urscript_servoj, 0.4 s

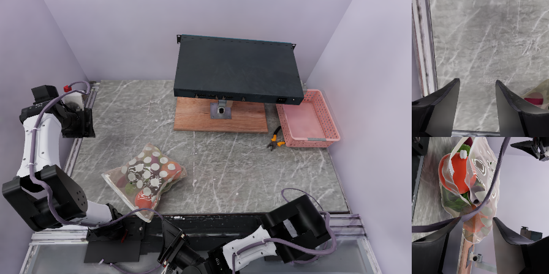R joints 113 106 44 41 56 -70, -9 115 125, 55 81 -20, 14 14 98, 36. L joints 24 84 74 -53 11 20, 307 423 169, 49 1 -87, 3 -100 0, 44. Camera -122 8 855, 52 -3 -86, -2 -100 2
servoj([1.9806, 1.8542, 0.7676, 0.7229, 0.9789, -1.2290]) # right
rq_move(152) # right
servoj([0.4233, 1.4667, 1.2935, -0.9196, 0.1844, 0.3512]) # left
rq_move(127) # left

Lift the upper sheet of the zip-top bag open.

servoj([1.9212, 1.9638, 0.8753, 0.7290, 0.9540, -1.2447]) # right
rq_move(149) # right
servoj([0.4233, 1.4667, 1.2934, -0.9185, 0.1845, 0.3512]) # left
rq_move(129) # left
